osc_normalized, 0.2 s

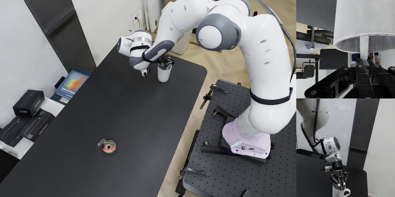R 448 -272 145, -69 -49 -54, 57 -82 0, 9. Camera 281 455 944, 21 -47 -86, -91 -41 0

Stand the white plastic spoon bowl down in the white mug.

[0.008, -0.007, 0.003, 0.002, -0.006, 0.004, 0.89]
